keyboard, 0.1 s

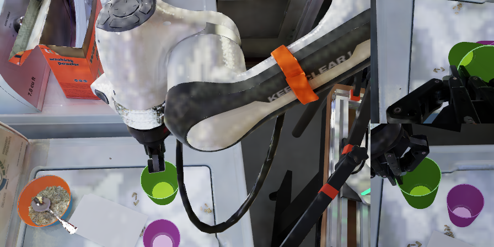R -52 610 252, 4 99 -11, 13 -11 -98, 3. Camera 800, 0 88 48, 100 0 0

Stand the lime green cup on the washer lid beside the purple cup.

> d1 f13 w5 x3
